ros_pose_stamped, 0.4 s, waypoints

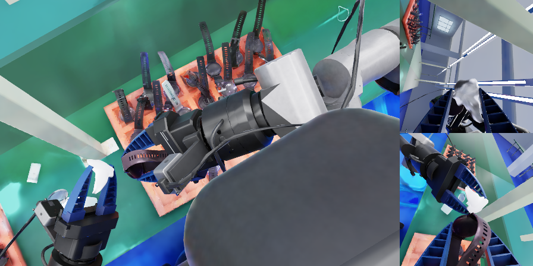R 250 79 324, 22 83 -51, 87 6 48, 44. L 269 140 320, 62 -72 31, 13 48 87, 44. Camera 129 26 897, 19 -12 -97, -52 -86 0
right_pose: {position: {x: 0.2502, y: 0.0793, z: 0.3243}, orientation: {x: -0.505, y: -0.706, z: -0.465, w: 0.174}}
right_gripper: {position: 0.0445}
left_pose: {position: {x: 0.2686, y: 0.1401, z: 0.3205}, orientation: {x: 0.494, y: 0.316, z: 0.116, w: 0.802}}
left_gripper: {position: 0.0436}

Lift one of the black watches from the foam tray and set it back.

right_pose: {position: {x: 0.2859, y: -0.0265, z: 0.2524}, orientation: {x: -0.661, y: -0.643, z: -0.362, w: 0.137}}
right_gripper: {position: 0.0000}
left_pose: {position: {x: 0.2687, y: 0.1403, z: 0.3201}, orientation: {x: 0.495, y: 0.316, z: 0.117, w: 0.801}}
left_gripper: {position: 0.0000}
